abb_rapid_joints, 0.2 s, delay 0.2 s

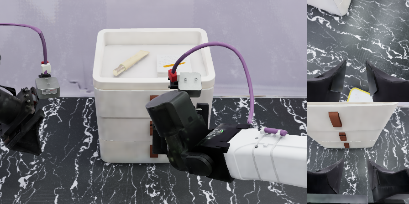R joints 48 92 66 -7 43 25, 371 -51 187, 92 0 -39, 0 -100 0, 53. L joints 4 105 93 -64 39 68, 388 249 153, 23 -63 -75, -94 -35 1, 44. Camera -241 5 737, 80 -1 -60, 0 -100 1
T_ROB_R: MoveAbsJ [47.9,92.4,66.3,-6.7,42.8,24.5], vmax, fine, tool0;
T_ROB_R: g_MoveTo 53.3;
T_ROB_L: MoveAbsJ [3.8,105.2,92.7,-63.7,39.3,68.0], vmax, fine, tool0;
T_ROB_L: g_MoveTo 44.1;

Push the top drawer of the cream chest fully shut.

T_ROB_R: MoveAbsJ [42.2,101.4,78.3,-3.9,37.1,17.3], vmax, fine, tool0;
T_ROB_R: g_MoveTo 33.9;
T_ROB_L: g_MoveTo 43.7;
